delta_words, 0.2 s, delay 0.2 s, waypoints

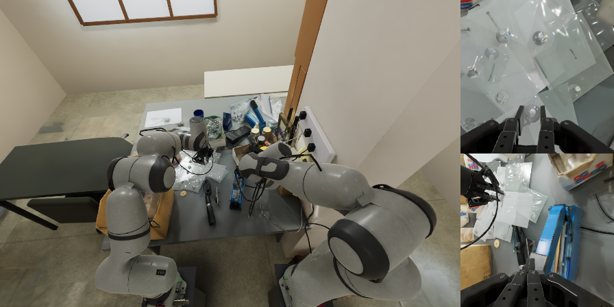R 23 858 560, -47 85 23, 87 49 -6, 0. L -192 992 761, 0 100 -1, 78 0 63, 25. Camera 1082, -3 77 64, 100 3 0

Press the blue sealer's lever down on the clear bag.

R left 1 away 1 tipaway 0 close 1 L right 17 up 7 near 60 ccw 3 close 25
